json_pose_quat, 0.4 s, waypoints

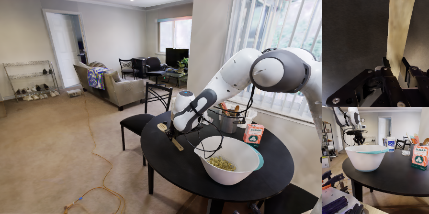R 647 220 132, 28 5 -96, -16 99 1, 21. Camera -98 523 706, 87 -26 -41, -29 -96 1
{"arm": {"position": [0.647, 0.220, 0.132], "rotation": [0.143, -0.077, 0.987, 0.015], "gripper": 0.021}}

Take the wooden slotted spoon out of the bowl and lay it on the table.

{"arm": {"position": [0.673, 0.245, 0.073], "rotation": [0.145, -0.074, 0.987, 0.008], "gripper": 0.000}}
